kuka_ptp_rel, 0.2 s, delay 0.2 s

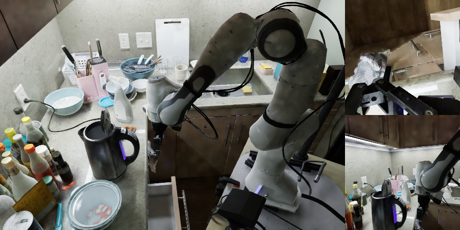R joints -38 4 48 -143 -1 146 -11, 453 94 230, -3 4 -100, -38 92 5, 88. Camera 51 690 984, 39 -68 -62, -87 -49 0

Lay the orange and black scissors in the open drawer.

PTP_REL {A1 0.41, A2 3.10, A3 -1.26, A4 3.43, A5 -3.77, A6 -0.85, A7 -3.41}
GRIP(87.6)
